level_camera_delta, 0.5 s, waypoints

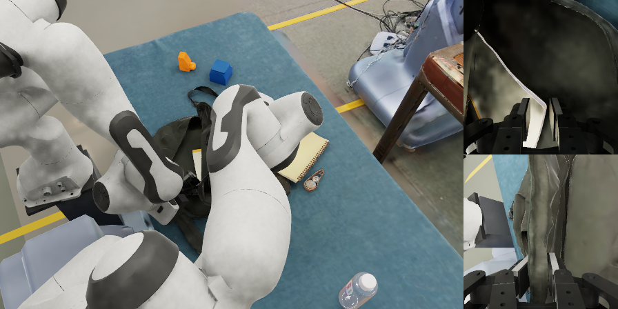R -38 830 560, -59 77 25, 81 58 11, 14. L -102 1012 537, 59 69 43, -56 73 -40, 19. Camera 1048, 0 84 54, 100 0 0

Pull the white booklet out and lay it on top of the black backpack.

R500500500500500500487 L499499497500501499500
